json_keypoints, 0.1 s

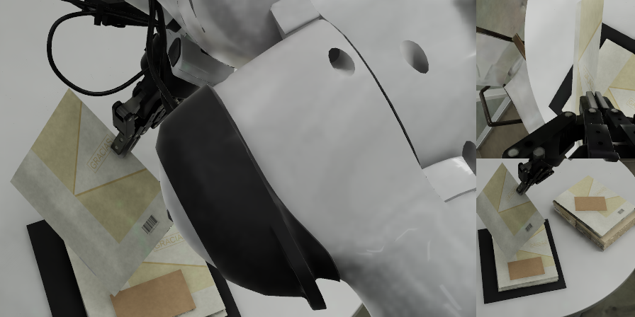R 560 262 229, -19 57 -80, 58 -59 -56, 4. Camera 1 217 1032, 54 -9 -84, -17 -98 0
{"arm": {"points": [583.0, 193.4, 324.2, 552.7, 269.1, 235.3, 566.5, 255.1, 221.9]}}

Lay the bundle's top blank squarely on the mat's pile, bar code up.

{"arm": {"points": [534.3, 180.6, 284.6, 513.0, 256.5, 193.5, 516.0, 240.5, 181.8]}}
